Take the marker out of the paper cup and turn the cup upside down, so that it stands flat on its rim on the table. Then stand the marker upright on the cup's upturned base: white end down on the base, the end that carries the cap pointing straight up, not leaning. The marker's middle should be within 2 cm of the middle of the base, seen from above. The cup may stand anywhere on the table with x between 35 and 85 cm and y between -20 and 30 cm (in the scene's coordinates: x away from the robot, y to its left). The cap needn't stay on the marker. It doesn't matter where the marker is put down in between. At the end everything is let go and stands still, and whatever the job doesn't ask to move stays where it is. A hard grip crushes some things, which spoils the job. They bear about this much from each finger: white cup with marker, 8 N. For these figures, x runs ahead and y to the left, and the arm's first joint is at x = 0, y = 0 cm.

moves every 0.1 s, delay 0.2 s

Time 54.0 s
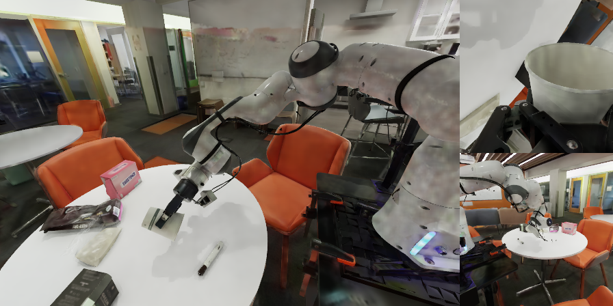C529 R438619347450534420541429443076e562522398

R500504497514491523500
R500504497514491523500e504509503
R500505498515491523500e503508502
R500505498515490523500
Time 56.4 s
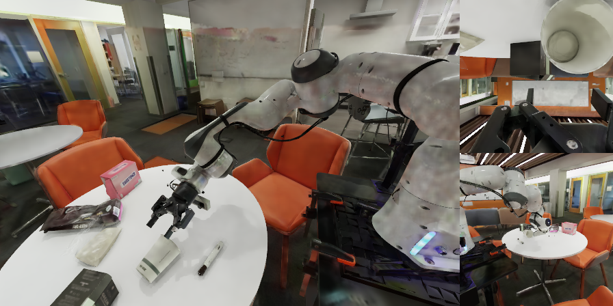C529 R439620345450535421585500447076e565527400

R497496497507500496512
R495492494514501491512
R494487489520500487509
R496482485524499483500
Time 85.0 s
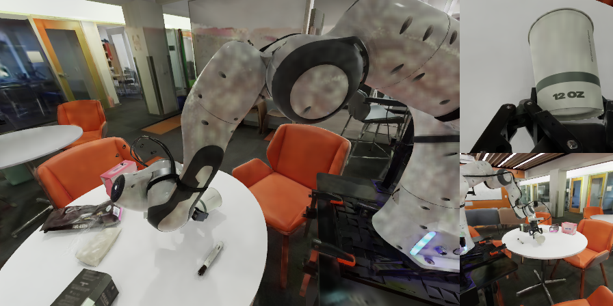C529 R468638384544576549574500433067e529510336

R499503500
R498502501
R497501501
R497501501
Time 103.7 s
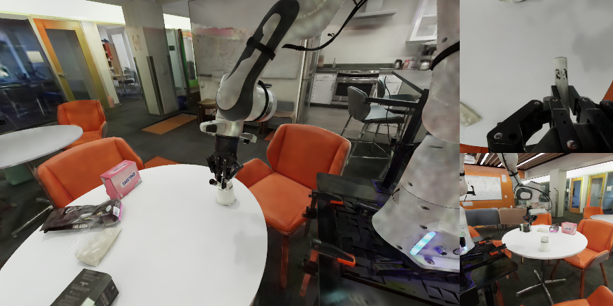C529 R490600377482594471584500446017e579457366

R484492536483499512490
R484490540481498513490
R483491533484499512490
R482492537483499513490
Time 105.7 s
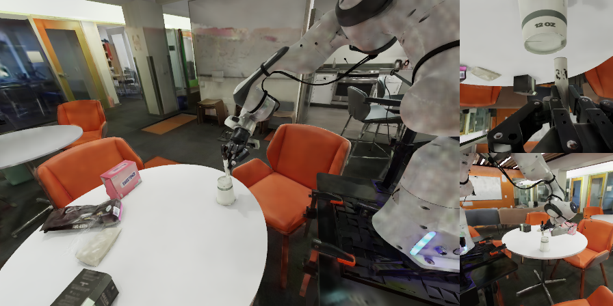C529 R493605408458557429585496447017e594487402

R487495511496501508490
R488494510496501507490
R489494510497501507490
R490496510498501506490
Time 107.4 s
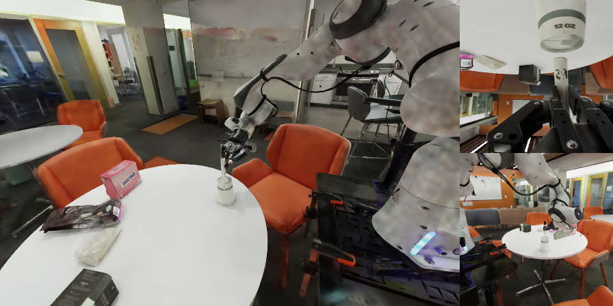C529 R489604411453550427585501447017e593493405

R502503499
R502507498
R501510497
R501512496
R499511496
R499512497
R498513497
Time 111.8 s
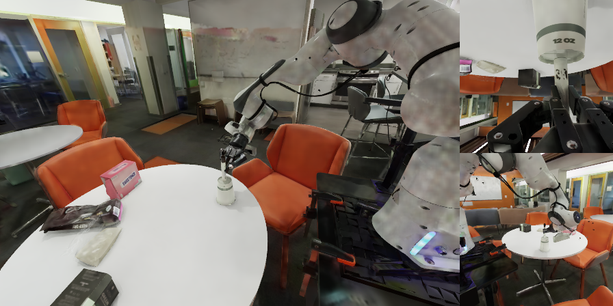C529 R489609410454550427585500447017e592496406

R501501500500501499538
R501501500500500500538
R500499499499500500528
R499497499499500501519
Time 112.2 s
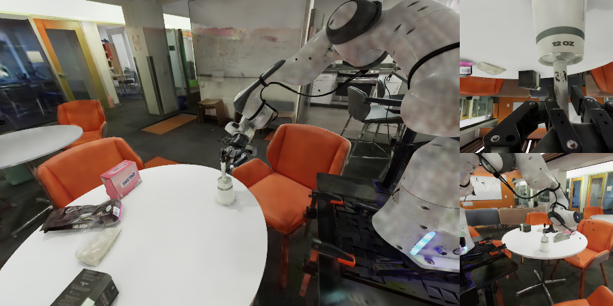C529 R490611410454551427584500446035e592496406

R499496499500500501510
R499496500
R499496500
R499496500
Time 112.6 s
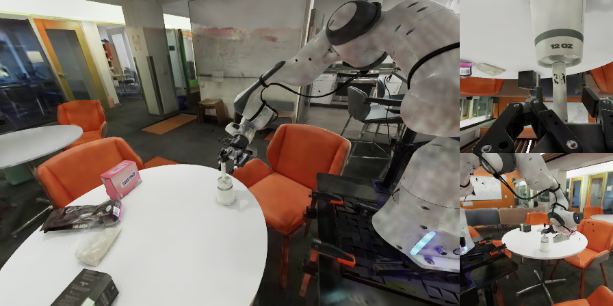C529 R490611410454551427584500446055e592497406

R499496500
R499496500
R499496500
R499496500
R507492512
R515489524
R520488530
R526485535
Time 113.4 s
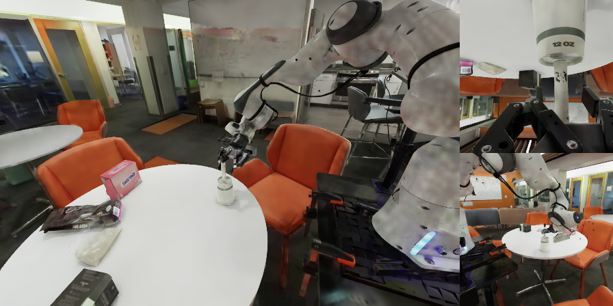C529 R490609412453550428584501446055e593496406

R528484535
R526484533
R525470530500497498500
R524456528500497497500
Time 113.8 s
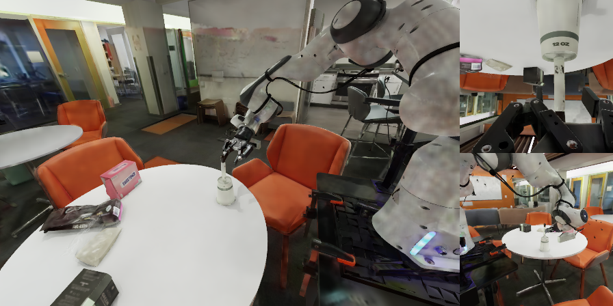C529 R496603423450549428583502444055e597495406

R518464518500497497500
R513478510501497496500
R508493501500498496500
R505502496499498496500
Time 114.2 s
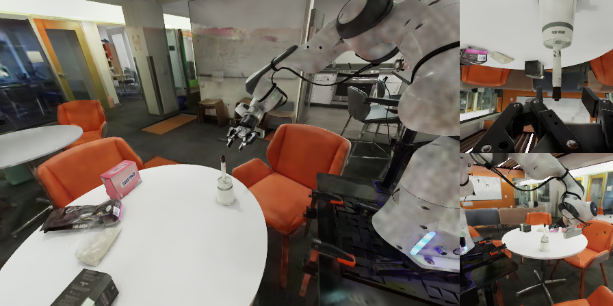C529 R501592431450549428583503445055e599492405

R504506495499498496500
R504507495499498496500
R504507496499499496500
R502506498
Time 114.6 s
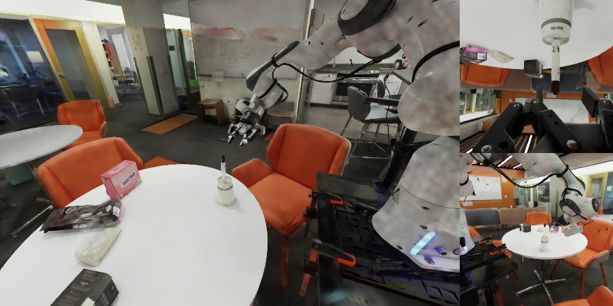C529 R502591431452550428584502446055e599490405

R501504499
R501503500
R501502501
hold
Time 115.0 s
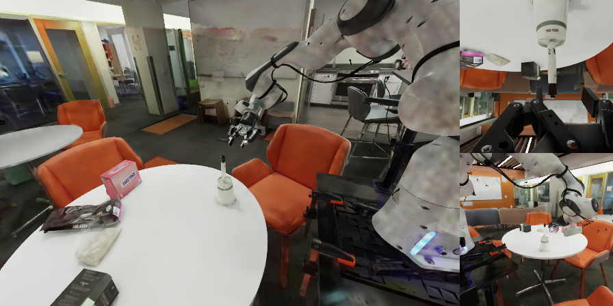C529 R502592430454550427584499446055e599491405

hold
hold
R499499501
R499499501
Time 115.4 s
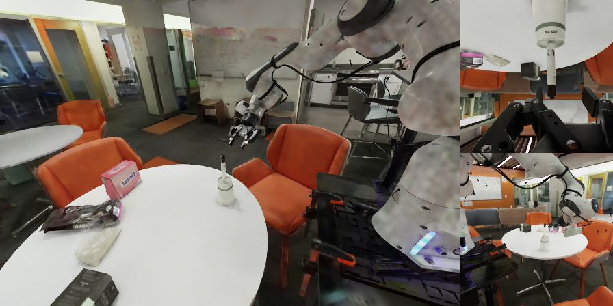C529 R503593430454550427584499446055e599491405

R499499501
R499499501
R499499501
R499499501
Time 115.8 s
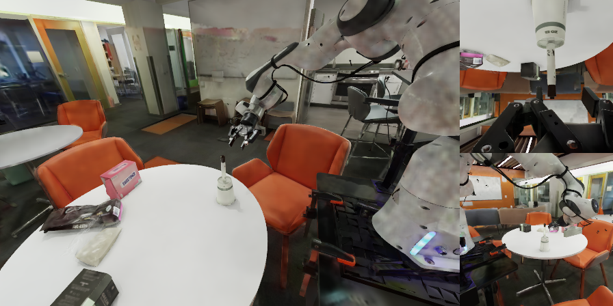C529 R503593430454550427584499446055e599491405

hold
hold
hold
hold
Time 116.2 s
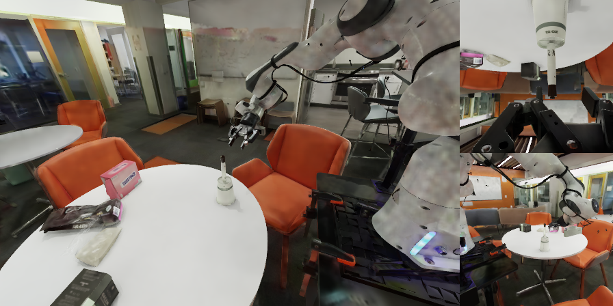C529 R502592430454550427584499446055e599491405

hold
hold
hold
hold
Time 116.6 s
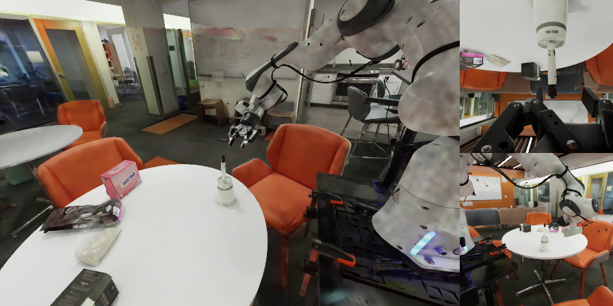C529 R502592430454550427584499446055e599491405

done
